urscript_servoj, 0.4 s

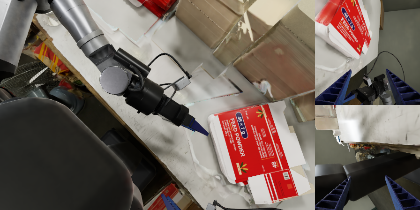R joints 48 -45 -24 -116 -119 88 -110, 56 -238 64, 15 87 -47, -8 -46 -88, 74. L joints -89 53 -98 -130 154 -25 75, 283 -153 186, 25 -92 -31, 5 -31 95, 74. Camera 193 -70 739, 11 10 -99, 68 -74 0
servoj([0.8373, -0.7896, -0.4195, -2.0245, -2.0776, 1.5276, -1.9177]) # right
rq_move(72) # right
servoj([-1.5535, 0.9186, -1.7070, -2.2677, 2.6876, -0.4337, 1.3108]) # left
rq_move(72) # left

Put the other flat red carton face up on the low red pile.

halt
